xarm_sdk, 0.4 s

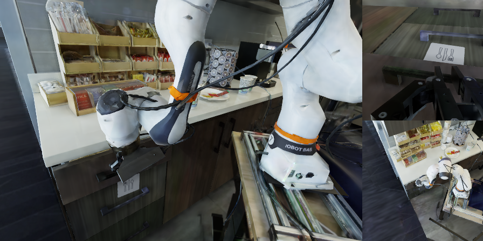R 510 46 -106, 5 -37 -93, 68 69 -24, 19. Camera 301 515 361, 9 -89 -46, -98 -15 9
arm.set_servo_cartesian([509.7, 46.3, -106.3, -165.4, 16.9, 139.9])
arm.set_gripper_position(184)

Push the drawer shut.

arm.set_servo_cartesian([533.4, 29.8, -118.3, -165.1, 16.9, 141.2])
arm.set_gripper_position(182)
